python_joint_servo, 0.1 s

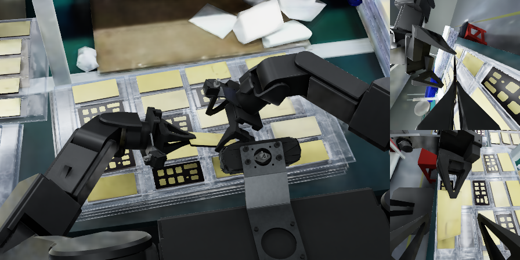R joints -56 25 63 -71 -56 52 48, 471 -22 117, -2 64 -76, 100 2 0, 95. L joints 39 -26 -48 74 -47 -25 55, 467 33 104, 1 -96 -28, -38 25 -89, 4. Camera -355 150 1170, 62 -10 -78, -16 -99 0
right.servo_j([-0.969, 0.440, 1.102, -1.236, -0.986, 0.910, 0.843])
right.gripper.move(0.095)
left.servo_j([0.677, -0.447, -0.843, 1.297, -0.829, -0.442, 0.964])
left.gripper.move(0.004)

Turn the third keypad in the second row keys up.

right.servo_j([-0.971, 0.446, 1.102, -1.236, -0.989, 0.915, 0.843])
right.gripper.move(0.096)
left.servo_j([0.698, -0.413, -0.743, 1.278, -0.561, -0.838, 0.819])
left.gripper.move(0.000)
